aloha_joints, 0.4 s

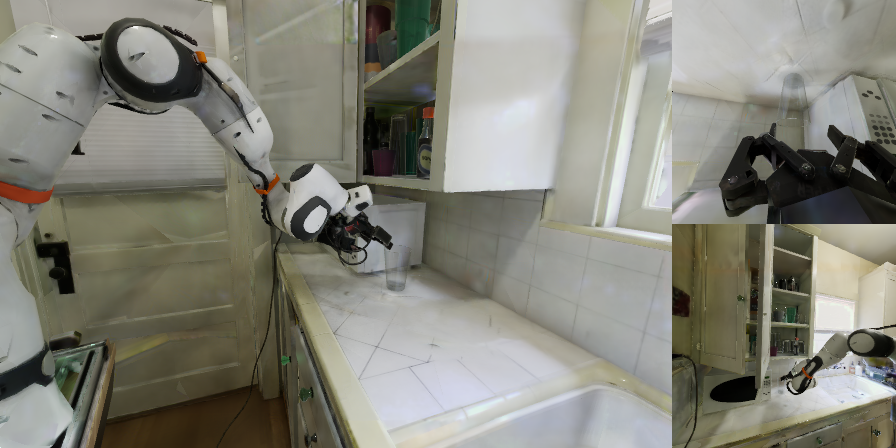R joints 0 30 1 -115 3 197 -3, 779 9 166, 77 1 -64, 0 100 1, 89. Camera 209 -572 390, 56 80 -20, 82 -57 0
[0.007, 0.522, 0.016, -2.010, 0.056, 3.432, -0.059, 1.00]

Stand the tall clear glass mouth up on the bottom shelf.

[-0.016, 0.635, 0.026, -1.935, 0.040, 3.483, -0.063, 1.00]
